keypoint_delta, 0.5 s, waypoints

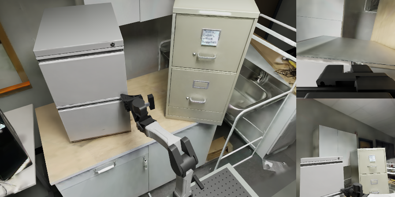R -145 800 863, -32 -2 95, 10 99 5, 0. Camera 1163, 0 69 72, 100 1 0

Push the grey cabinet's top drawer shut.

R498492509501491499499491500
